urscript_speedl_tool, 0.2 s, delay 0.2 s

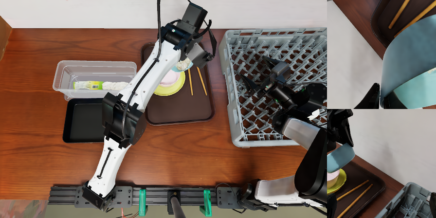R 303 577 347, -61 3 79, 77 -24 60, 90. L 88 607 469, 21 78 59, -63 57 -53, 5. Camera 792, 0 94 33, 100 0 0

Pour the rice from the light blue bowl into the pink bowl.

speedl(in_tool([0.000, 0.000, 0.000, 0.00, 0.00, 0.00]), a=5) # right
rq_move(1) # right
speedl(in_tool([-0.025, -0.001, 0.016, 0.44, 0.02, -0.32]), a=5) # left
rq_move(255) # left
